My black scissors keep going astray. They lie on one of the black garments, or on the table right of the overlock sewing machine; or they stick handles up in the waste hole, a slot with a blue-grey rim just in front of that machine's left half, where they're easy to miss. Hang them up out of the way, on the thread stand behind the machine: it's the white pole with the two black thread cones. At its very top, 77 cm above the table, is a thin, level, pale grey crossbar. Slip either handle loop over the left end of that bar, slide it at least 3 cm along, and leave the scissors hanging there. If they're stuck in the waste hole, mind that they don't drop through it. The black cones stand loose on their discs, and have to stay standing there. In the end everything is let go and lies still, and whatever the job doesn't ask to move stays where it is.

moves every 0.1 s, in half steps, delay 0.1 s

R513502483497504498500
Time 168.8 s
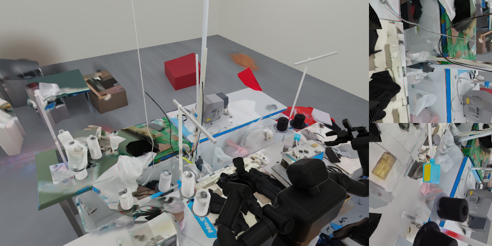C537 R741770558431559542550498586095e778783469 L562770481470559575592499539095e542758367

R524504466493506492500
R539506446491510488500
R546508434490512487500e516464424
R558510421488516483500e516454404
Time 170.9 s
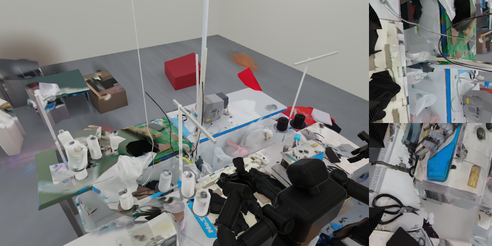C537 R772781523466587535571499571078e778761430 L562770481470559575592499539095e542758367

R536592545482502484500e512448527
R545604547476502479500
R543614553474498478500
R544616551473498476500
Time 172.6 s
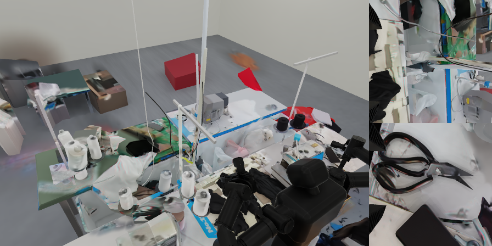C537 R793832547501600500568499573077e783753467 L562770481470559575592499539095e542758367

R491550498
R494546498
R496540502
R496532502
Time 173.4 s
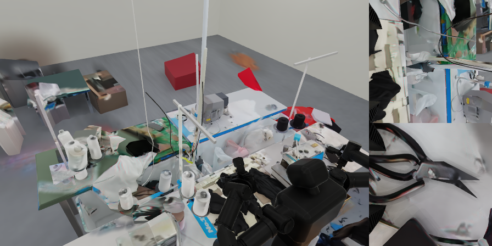C537 R791844547500600500568500573077e783757469 L562770481470559575592499539095e542758367

R500500500
hold
hold
hold
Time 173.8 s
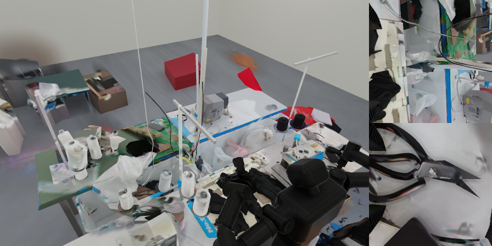C537 R791844547500600500568500573077e783757469 L562770481470559575592499539095e542758367

R500500500500500500460
R500500500500500500460
R500500500502500501460
R500502500500500500460
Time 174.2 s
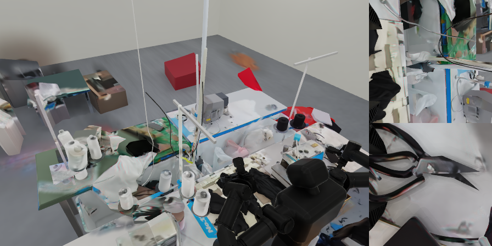C537 R791844547500600500568500573068e783757469 L562770481470559575592499539095e542758367

R500502500500500500460
R500502500500500500460
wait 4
R500486500
R500468500
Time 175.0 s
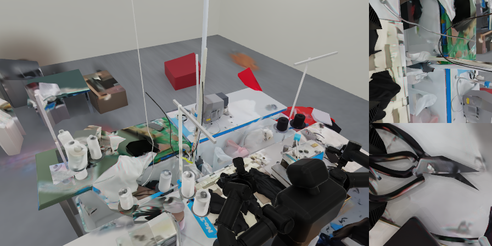C537 R791843547500600500568500573068e783756468 L562770481470559575592499539095e542758367

R502442501
R502428501
R500426503
R499430504
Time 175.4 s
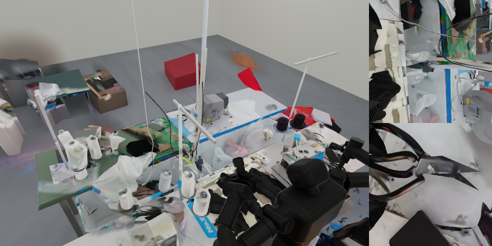C537 R791830547500600500568500573068e783753467 L562770481470559575592499539095e542758367

R500458503
R500486503
hold
hold
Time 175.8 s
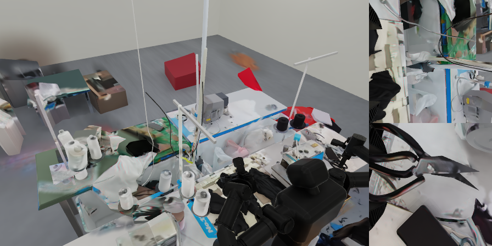C537 R791825547500600500568500573068e783751465 L562770481470559575592499539095e542758367

hold
R505476516510502500490
R509454535520506503490
R501430551530504503490
R493418558533500503490
R474402566534488498490
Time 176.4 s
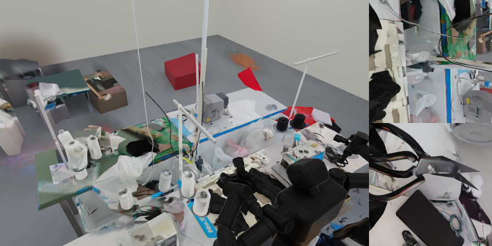C537 R792814556499598518570488571068e784752464 L562770481470559575592499539095e542758367

R463394570534480496490
R449392569533474493490
R443392564532470492490
R434392560530466488490
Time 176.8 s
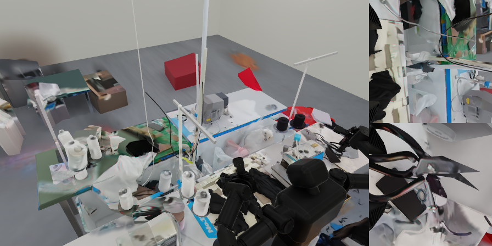C537 R783793569498592539555468577068e784753464 L562770481470559575592499539095e542758367

R432394556529466485490
R427396552531464483490
R425396548529462482490
R423394544530462478490
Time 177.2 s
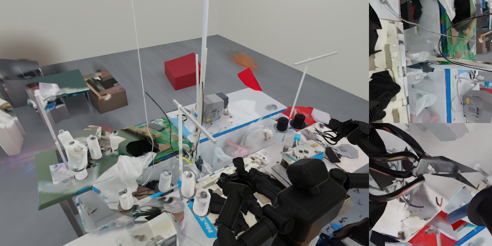C537 R769772580496583556530447579068e783752467 L562770481470559575592499539095e542758367

R420396542530462478490
R419396536531464476490e495506536
R419396533532464474490e492504540
R412394528532464472490
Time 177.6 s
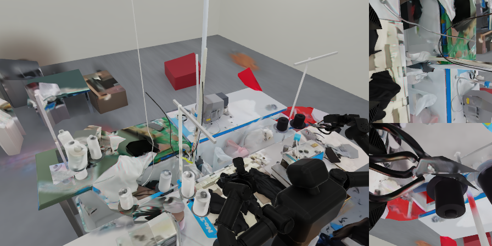C537 R752751588493570571497428570068e782752474 L562770481470559575592499539095e542758367

R415394525533466470490
R416396521534466468490
R418396518534468466490
R416394514535472464490
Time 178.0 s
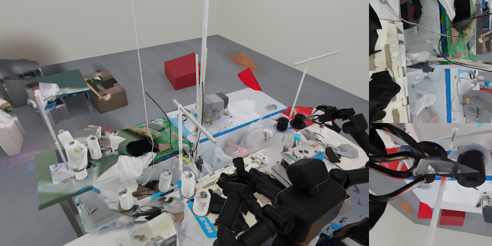C537 R734730592489553584464419547068e779750484 L562770481470559575592499539095e542758367

R414394510534474463490
R415396503533476460490
R416392501536478460490
R418392498536484457490
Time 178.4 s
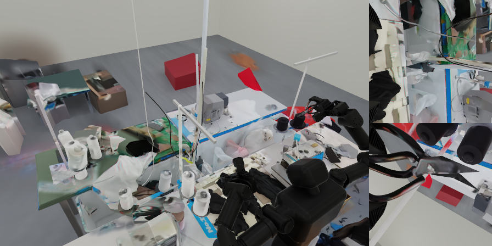C537 R717710594487535593434427518068e771748498 L562770481470559575592499539095e542758367

R419388493535488454490
R416386491534494453490
R419386491534500453490
R418384492534506453490e405434558
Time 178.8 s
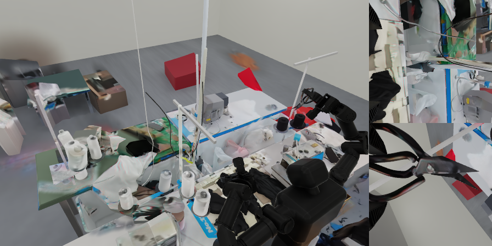C537 R700688593493515599411454501068e755741515 L562770481470559575592499539095e542758367

R419386493532514452490e405418538
R418390498529526452490
R419390503527534455490
R419400511522538461490
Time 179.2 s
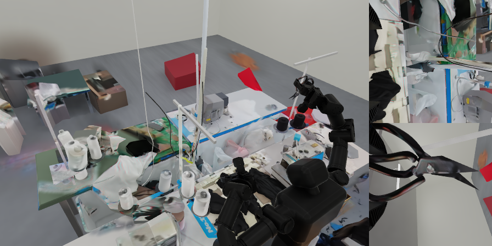C537 R684666594513493599402486512068e733726522 L562770481470559575592499539095e542758367

R427408517520542470490
R439428521516538479490e392428473
R449442521511532486490e400440466
R472456516509526492490
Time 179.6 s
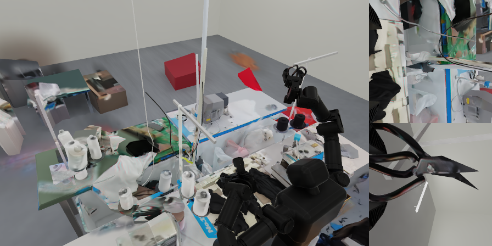C537 R671650598536477590407500537068e711713520 L562770481470559575592499539095e542758367

R477472510505518496490
R492486507503510500490
R498492499
R506494499
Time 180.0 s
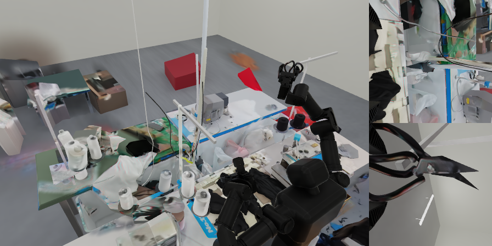C537 R667648599542475587410500544068e701708517 L562770481470559575592499539095e542758367

R504494498
R502496497
R502496497
R501496498
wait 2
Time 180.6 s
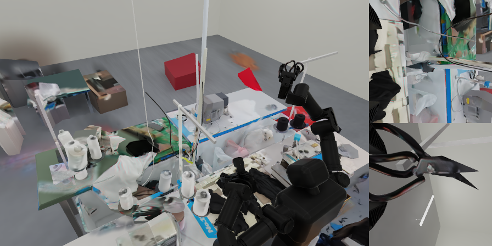C537 R668647599543475587410500544068e700708516 L562770481470559575592499539095e542758367

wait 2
R513506510499508502490
R525512520497518500490
R535516527496524502490
R538518529495524504490
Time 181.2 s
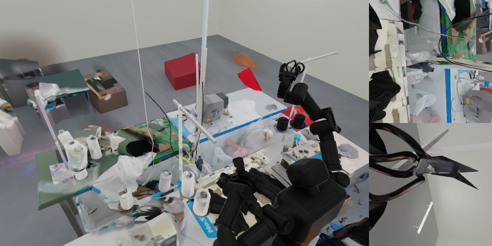C537 R672648602551476582415500553068e698708516 L562770481470559575592499539095e542758367

R537514524496516502490
R533506520497510500490
R529502518497506500490
R527502514499506502490
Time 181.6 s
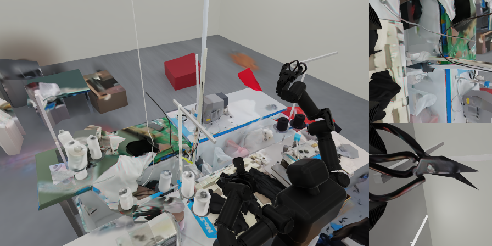C537 R679650607559478578420500560068e695707515 L562770481470559575592499539095e542758367

R529504515499504502490
R533506520496504502490
R539508522
R537510521498502503490
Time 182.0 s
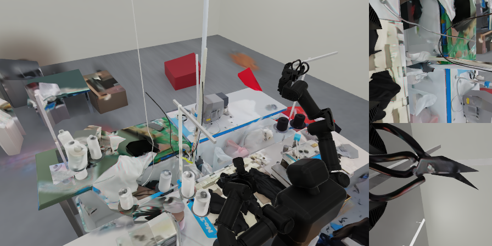C537 R685651610561480577422500562068e695707515 L562770481470559575592499539095e542758367

R533510520
R525510520496500502490
R513506513
R506502502
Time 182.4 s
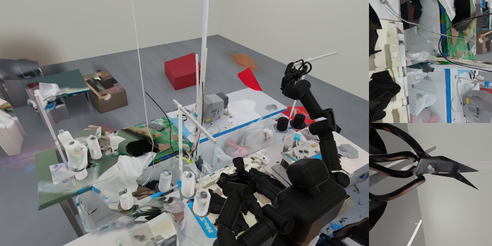C537 R690652614561483577422500562068e697707515 L562770481470559575592499539095e542758367

hold
hold
hold
hold
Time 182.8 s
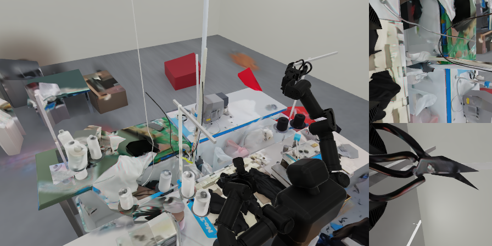C537 R690652613561482577422500562068e697707515 L562770481470559575592499539095e542758367

R500502500500500500527
R500500500500500500527
R500502500500500500525
R502502501500500500513
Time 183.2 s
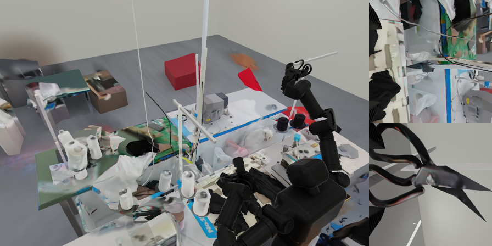C537 R690652613561482577422500562091e697707515 L562770481470559575592499539095e542758367

hold
hold
hold
hold
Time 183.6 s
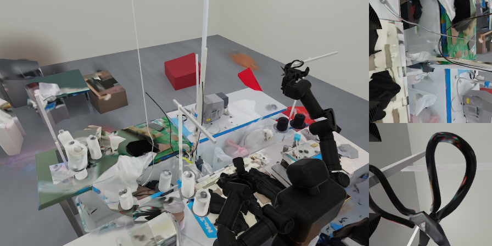C537 R690652613561482577422500562095e700708516 L562770481470559575592499539095e542758367

R494508498500486500500
R486514495500472500500
R487516490500464500500
R480516487501462498500
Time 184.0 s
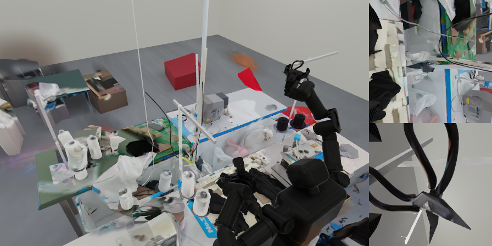C537 R688655613548483586413500548095e711712519 L562770481470559575592499539095e542758367

R491516473507462498500
R496520462512462497500
R506518446516464495500
R509516436519466495500
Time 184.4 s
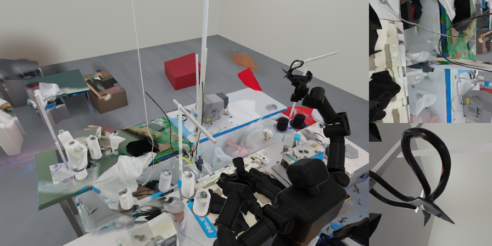C537 R688659606523476594403499524095e731722521 L562770481470559575592499539095e542758367

R516506424522472497500
R521502417522476497500
R519498416521476496500
R524496420520480497500
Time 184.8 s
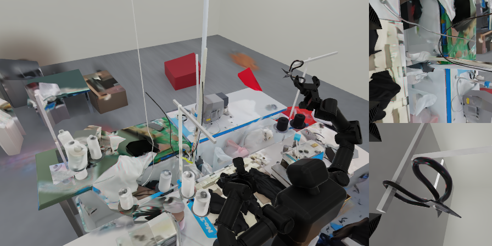C537 R692660591504462592400499504095e750733517 L562770481470559575592499539095e542758367

R520496432518484499500
R514500445514486498500
R508502470507494500500
R503500490
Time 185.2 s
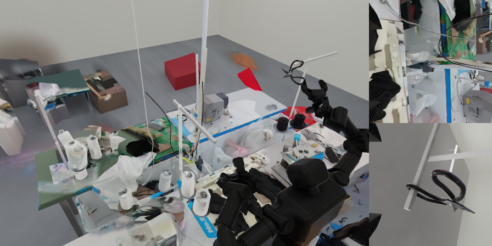C537 R696659580497453588400499496095e760739511 L562770481470559575592499539095e542758367

R496500499
hold
hold
hold
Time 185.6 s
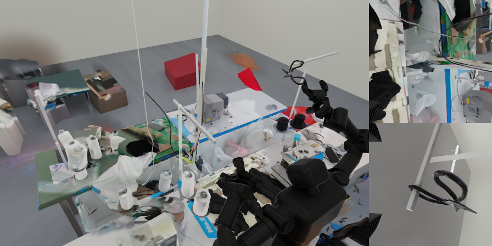C537 R696659580496453588400499496095e760739511 L562770481470559575592499539095e542758367

hold
hold
hold
hold
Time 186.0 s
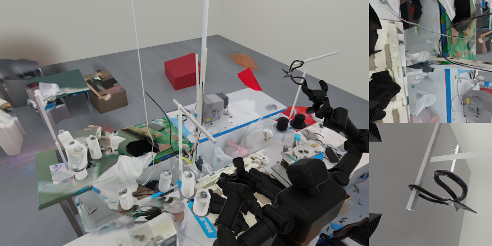C537 R696659580496453588400499496095e760739511 L562770481470559575592499539095e542758367

hold
hold
hold
hold
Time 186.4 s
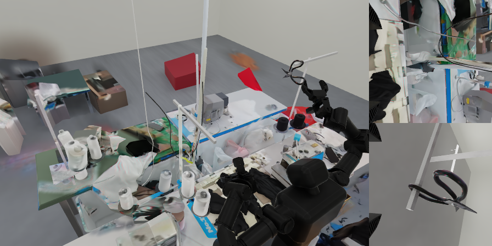C537 R696659580496453588400499496095e760739511 L562770481470559575592499539095e542758367

hold
hold
hold
hold
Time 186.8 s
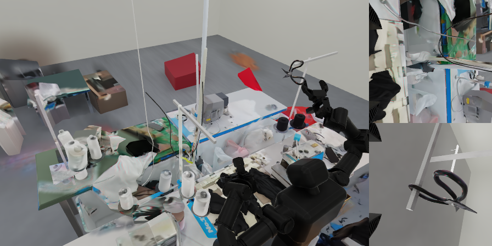C537 R696659580496453588400499496095e760739511 L562770481470559575592499539095e542758367

done
